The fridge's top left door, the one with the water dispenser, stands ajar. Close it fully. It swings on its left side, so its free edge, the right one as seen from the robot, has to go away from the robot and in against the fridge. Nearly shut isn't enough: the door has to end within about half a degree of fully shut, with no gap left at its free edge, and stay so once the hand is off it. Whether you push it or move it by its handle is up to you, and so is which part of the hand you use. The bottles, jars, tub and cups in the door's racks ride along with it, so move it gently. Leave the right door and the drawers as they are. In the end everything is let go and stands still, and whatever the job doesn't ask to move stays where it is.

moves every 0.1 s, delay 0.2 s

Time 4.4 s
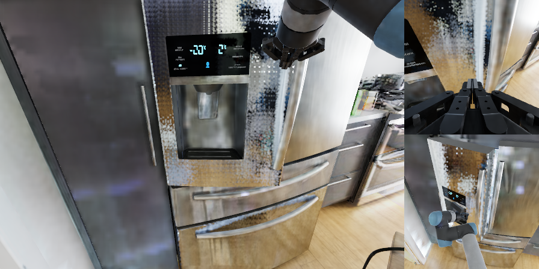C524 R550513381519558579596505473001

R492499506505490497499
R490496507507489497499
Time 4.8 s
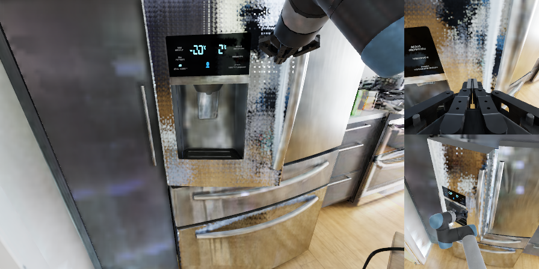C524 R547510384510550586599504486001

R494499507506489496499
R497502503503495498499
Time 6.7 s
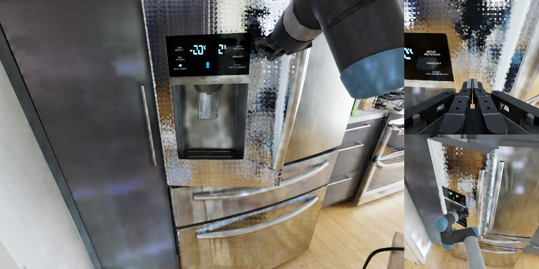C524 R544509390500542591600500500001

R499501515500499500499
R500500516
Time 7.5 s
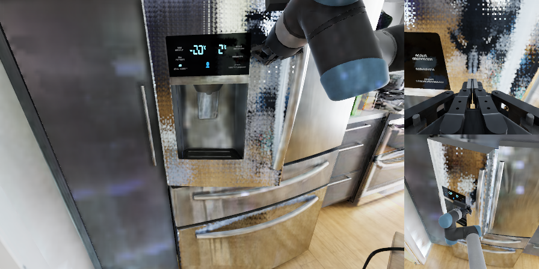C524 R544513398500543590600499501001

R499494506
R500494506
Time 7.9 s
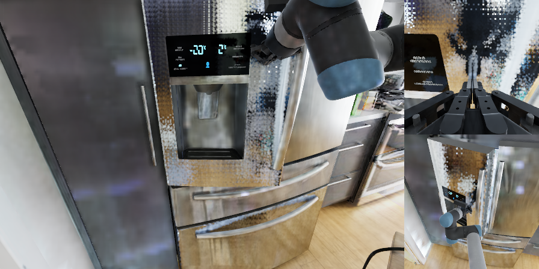C524 R544513400500543590600499501001

R500494505501498501499
R501495505
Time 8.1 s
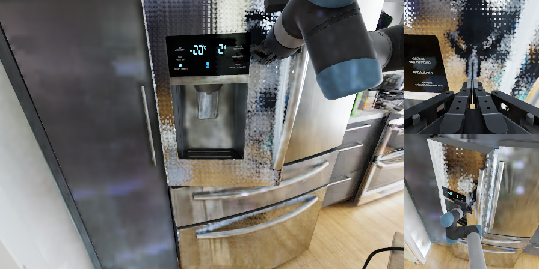C524 R544513401499543590600499501001

R501495506501498500499
R501496506501498500499
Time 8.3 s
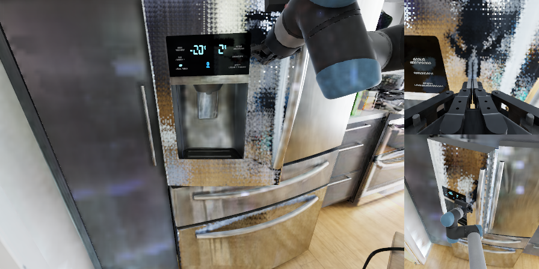C524 R544513401498543590600500502001

R501496507
R501497507500498501499
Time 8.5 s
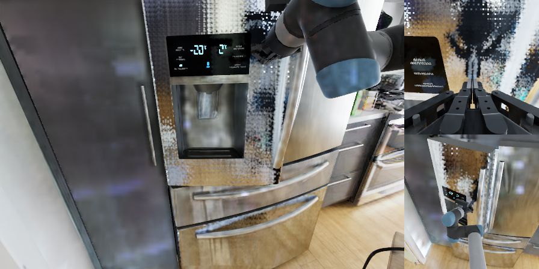C524 R544512402497543590600499503001

R501497508500497501499
R501497509500497501499
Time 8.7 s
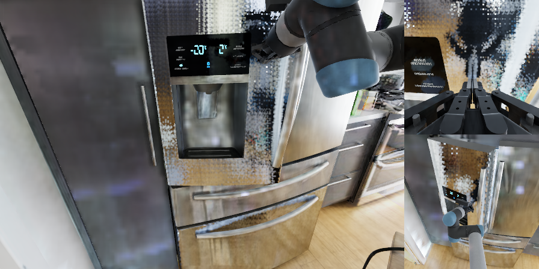C524 R544512404496543590600499505001

R502497510501497500499
R501497510501497500499
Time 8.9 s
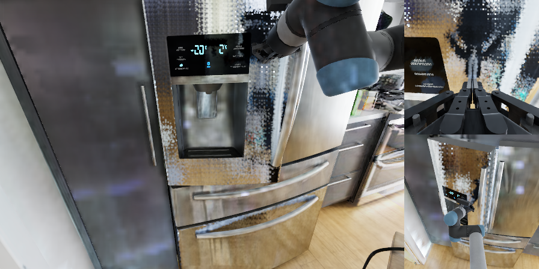C524 R545512405494543590600500506001

R501497511501496500499
R501497511500496500499
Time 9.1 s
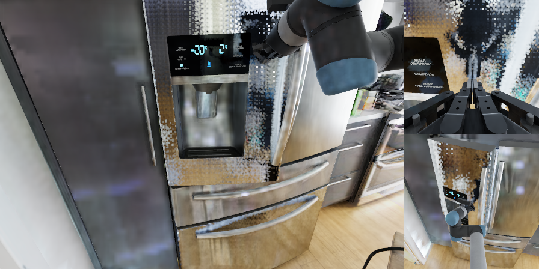C524 R545512406493543590600500508001

R501497511500496500499
R501497512500497500499
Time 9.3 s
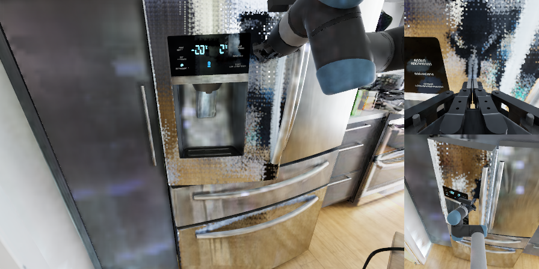C524 R545512408491543590600500510001

R501497512501497501499
R501497513501497501499
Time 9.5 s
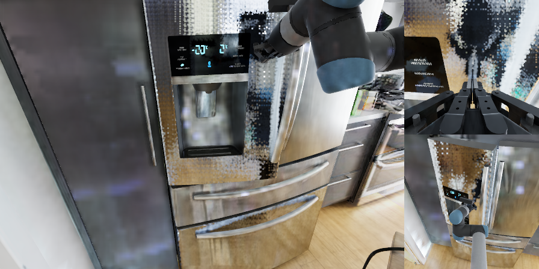C524 R545512410489543590599499513001

R501497512501496500499
R500497512500496500499
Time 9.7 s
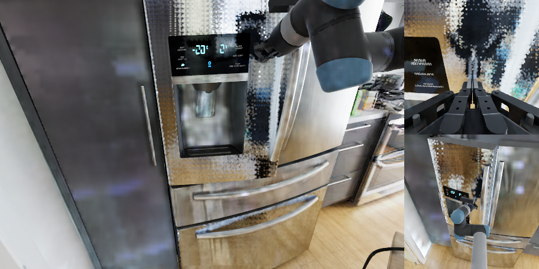C524 R546512411487543589599500514001

R500497512500496500499
R500496509
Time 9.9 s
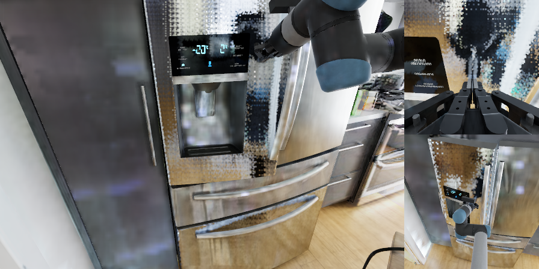C524 R546512414485543589599500517001

R500496508501498500499
R500495507501498500499
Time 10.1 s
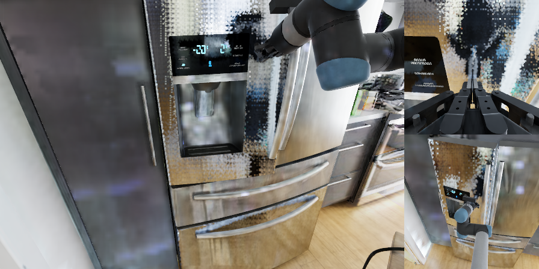C524 R546513416482543589598500519001

R500495508
R500494508501498500499
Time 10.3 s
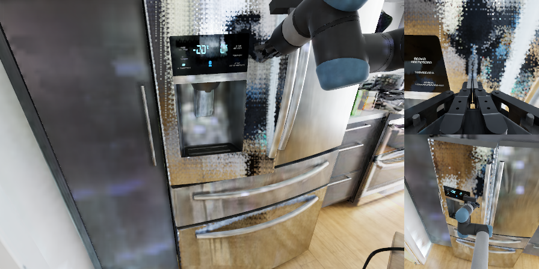C524 R546513416482543588598500520001

R499495508501498501499
R500495508
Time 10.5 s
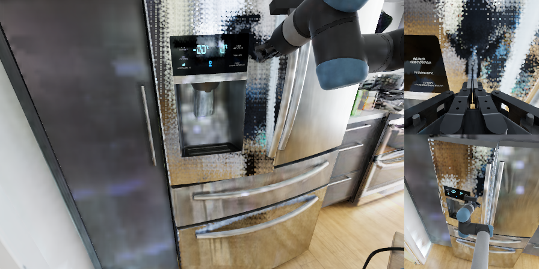C524 R546513418481543588598500522001

R500494506501498501499
R500494506
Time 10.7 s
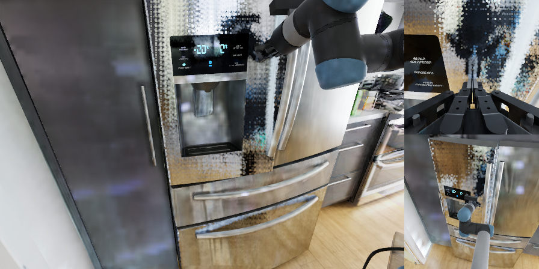C524 R546513419479543588597500523001

R499494506
R499494505501499500499
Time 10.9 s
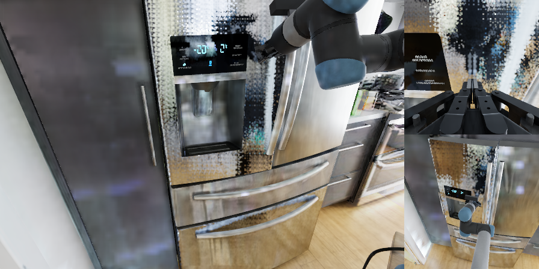C524 R546513420478543588597500524001

R500494505
R500494504501498500499
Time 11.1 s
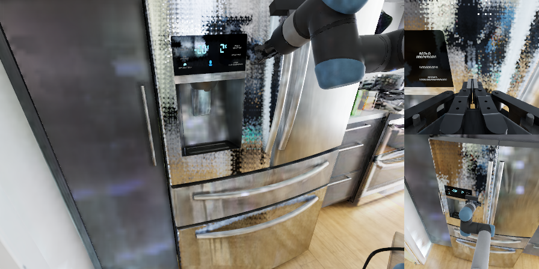C524 R546513421478543588597500525001

R500493504
R500493503
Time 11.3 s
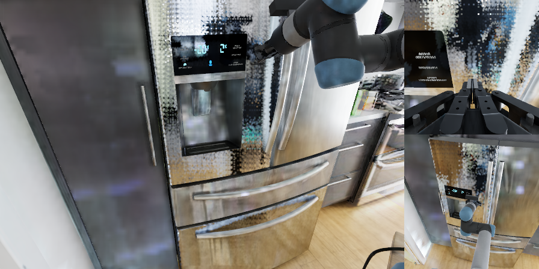C524 R546513421477543587597500525001

R500493503
R500494504
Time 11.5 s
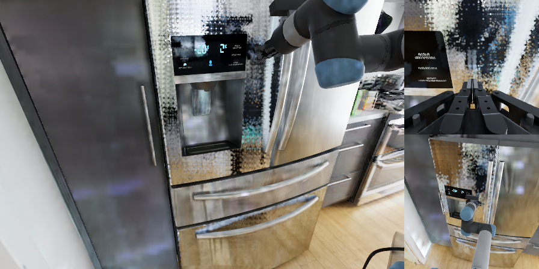C524 R546513422476543587596500526001

R499494504501499500499
R500495505
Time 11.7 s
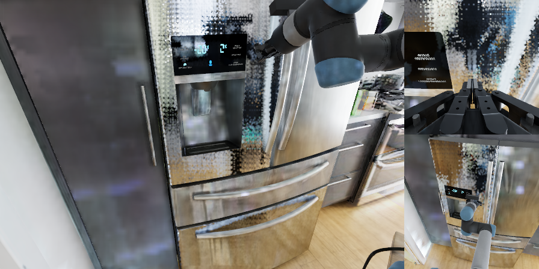C524 R546513422476543587596500526001

R500495503
R500494504501499501499
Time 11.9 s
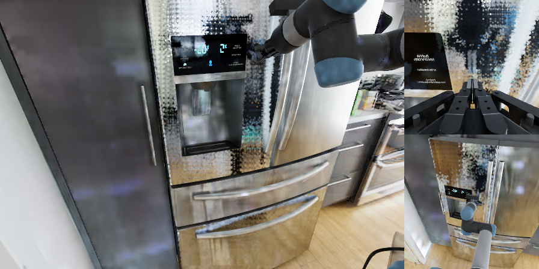C524 R546513422476543587596500526001

R499493503
R499494504
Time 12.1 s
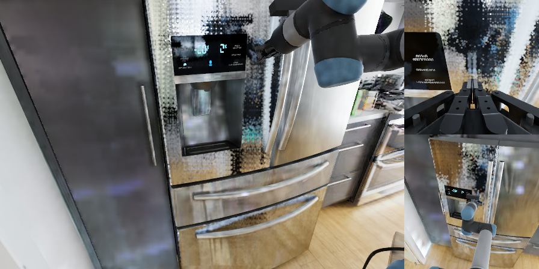C524 R546513423476543587596500527001

R500494504501499500499
R500494503
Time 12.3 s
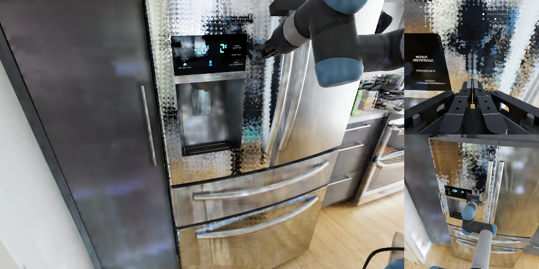C524 R546513423475543587596500528001

R500494502
R499494501
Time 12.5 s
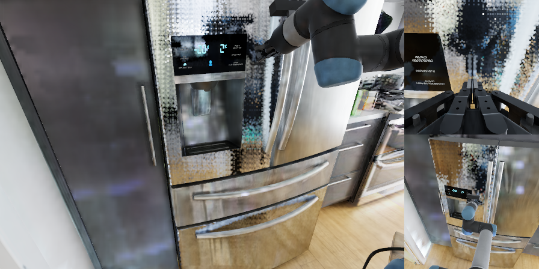C524 R546513424474543587596500528001

R500494501
R500494501
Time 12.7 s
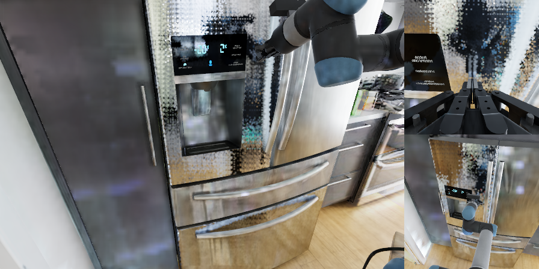C524 R546513424474543587596500529001

R500496501
R500497500
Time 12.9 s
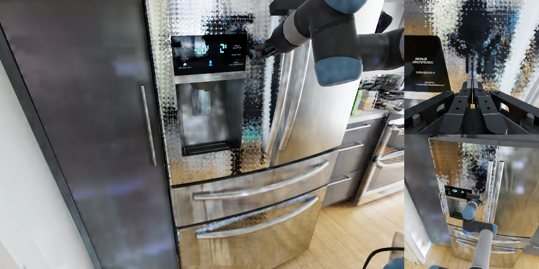C524 R546512424474543587596500529001

hold
hold
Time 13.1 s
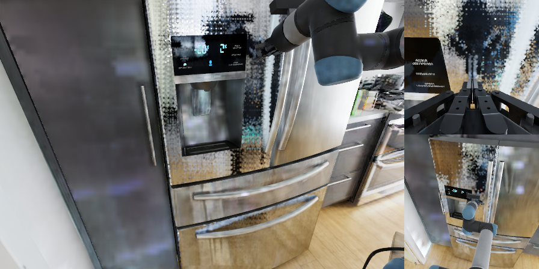C524 R546512424474542587596500529001

hold
R500496495500500500540
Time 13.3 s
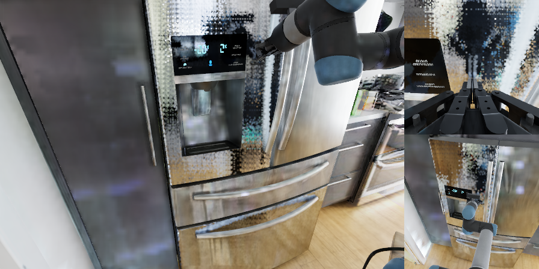C524 R546512424474542587596500529001

R500492490500500500540
R499489486500500500540
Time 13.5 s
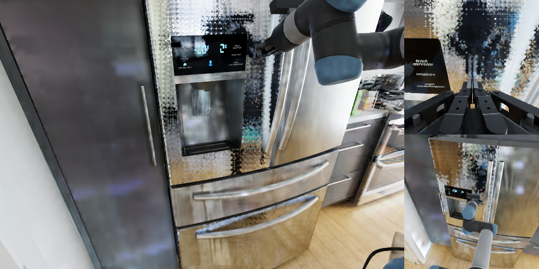C524 R546511424474542587596500529001

R499489486500500500540
R499490486500500500540
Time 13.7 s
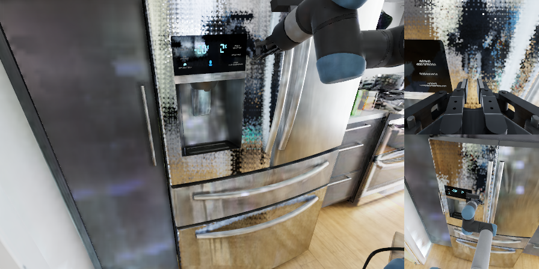C524 R546510422474542587596500529022

R500489486500500500540
R500489486500500500532
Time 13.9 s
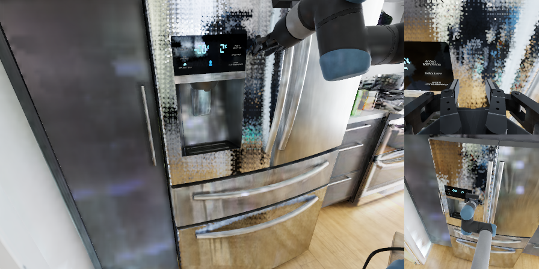C524 R546508420474542587596500529047

R500490488500500500519
R500490488500500500507
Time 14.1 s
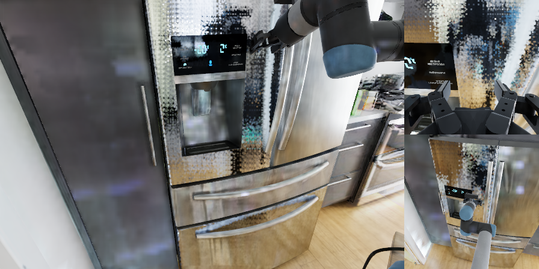C524 R546507417474543587596500529072

R500490487
R500489486
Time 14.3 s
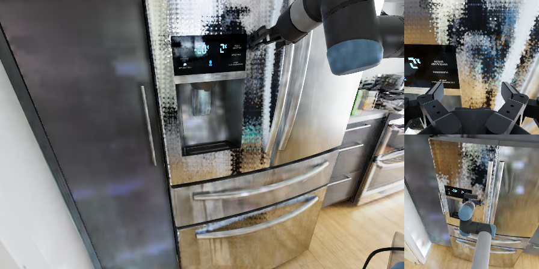C524 R546505415474543587596500529085

R499489486
R499489486
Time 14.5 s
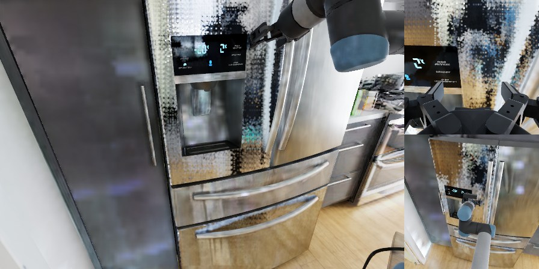C524 R546504414474543587596500529085

R499489485
R500489486
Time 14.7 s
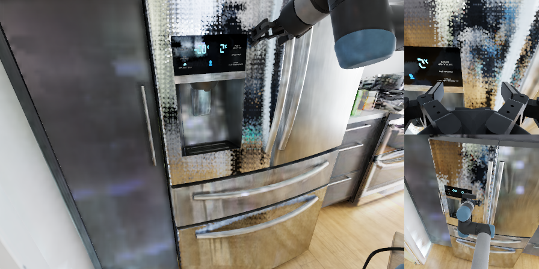C524 R545501411474543587596500529085

R500490487
R500493493
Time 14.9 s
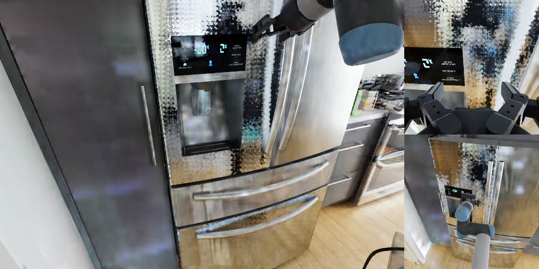C524 R545500408474543587596500529085

R500497497
hold
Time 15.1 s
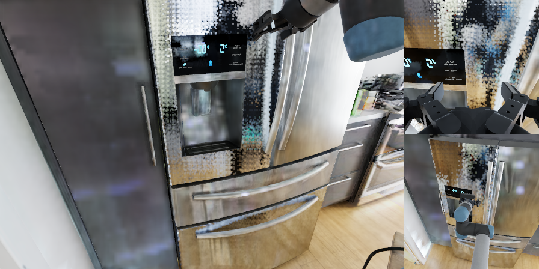C524 R545498406474543587596500529085

hold
hold
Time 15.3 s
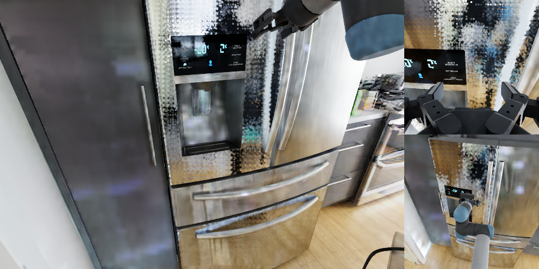C524 R545498406474543587596500529085

hold
hold
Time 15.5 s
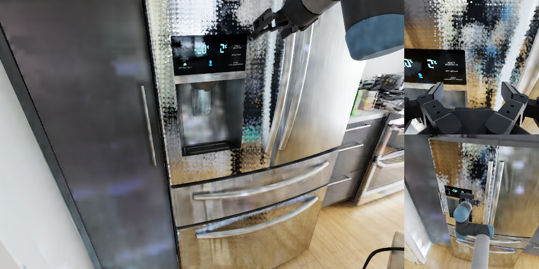C524 R545498406474543587596500529085

hold
hold
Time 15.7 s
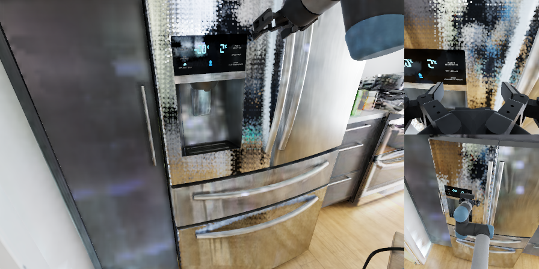C524 R545498406474543587596500529085

hold
hold
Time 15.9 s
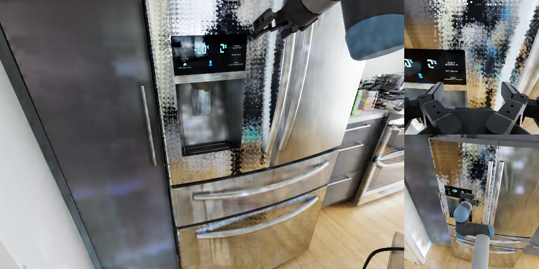C524 R545498406474543587596500529085

hold
hold
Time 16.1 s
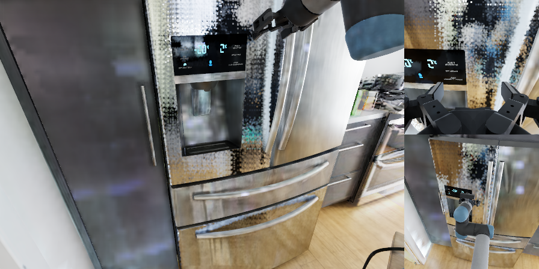C524 R545498406474543587596500529085

hold
hold
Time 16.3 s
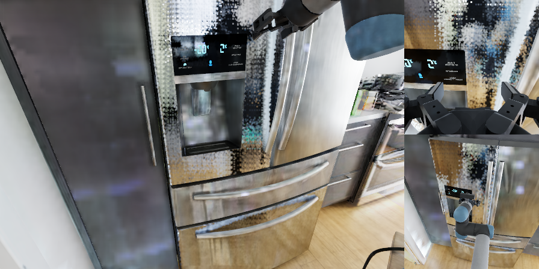C524 R545498406474543587596500529085

done
